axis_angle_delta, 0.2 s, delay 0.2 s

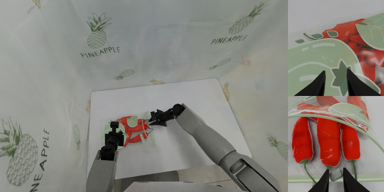R 439 13 60, -14 76 -64, 98 18 -1, 20. L 373 212 81, 66 -4 -75, -8 -100 -1, 31. Base. Camera 162 58 940, 47 0 -88, 0 -100 0

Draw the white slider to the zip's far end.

right position: 4.6 0.8 0.3; rotation: -0.91 -0.06 -0.41 0.1; gripper: 1.1
left position: -1.1 0.1 -1.0; rotation: 0.00 1.00 0.00 2.0; gripper: 3.1
